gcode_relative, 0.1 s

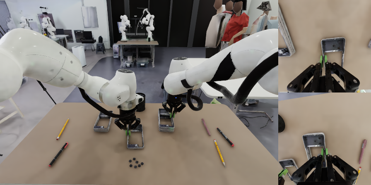R 652 -193 46, 6 0 -100, -6 -100 -1, 5. L 529 58 20, 2 0 -100, 5 -100 0, 5. Camera -104 -9 585, 89 1 -46, 1 -100 0

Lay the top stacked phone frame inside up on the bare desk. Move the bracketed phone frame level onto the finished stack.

T1 G91 G1 X-0.1 Y0.1 Z8.5 A0.0 B0.0 C0.0 S0.2
T2 G91 G1 X-0.1 Y0.1 Z8.6 A0.0 B0.0 C0.0 S0.0
